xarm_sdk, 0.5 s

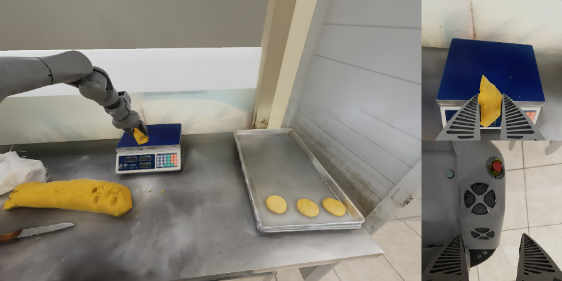R -23 -230 -401, -2 0 -100, 0 -100 0, 119. L 741 356 190, 47 -5 -88, 10 -99 10, 44. Base. Camera 56 23 647, 81 -1 -59, -1 -100 0
right.set_servo_cartesian([-22.8, -229.9, -401.5, -179.7, 1.4, 0.0])
right.set_gripper_position(846)
left.set_servo_cartesian([740.7, 356.2, 190.0, 173.3, -27.6, 8.7])
left.set_gripper_position(309)
base.move(0.0, 0.0, 0.0)

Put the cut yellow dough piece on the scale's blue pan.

right.set_servo_cartesian([-22.7, -229.8, -401.5, -179.8, 1.4, 0.1])
right.set_gripper_position(844)
left.set_servo_cartesian([740.6, 356.0, 190.0, 173.2, -27.6, 8.7])
left.set_gripper_position(316)
base.move(21.8, -10.2, -0.5)
